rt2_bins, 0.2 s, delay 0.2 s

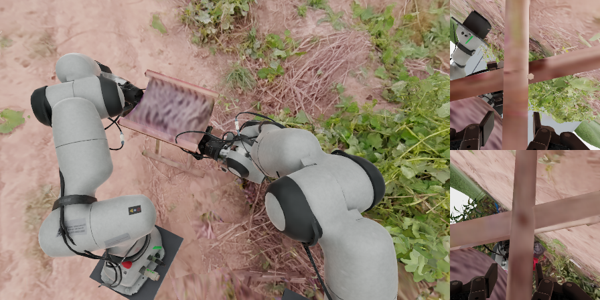R 421 333 213, 17 97 -16, -75 2 -67, 51. L 484 484 204, -6 -99 -12, 82 2 -58, 52. Camera 11 -15 1114, 41 18 -90, 41 -91 0

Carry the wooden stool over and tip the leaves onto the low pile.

0 126 111 131 128 128 128 55 125 145 129 128 127 138 57
